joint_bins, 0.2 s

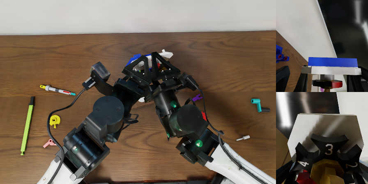R joints 50 71 60 20 29 104, 329 3 443, 93 33 14, 2 33 -94, 72. L joints -45 65 73 -17 -21 -75, 312 37 446, 92 -37 -13, 0 -34 94, 89. Camera 50 42 932, 38 -1 -93, -3 -100 0

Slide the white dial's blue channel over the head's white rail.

128 128 128 128 128 128 90 130 131 129 130 130 128 255
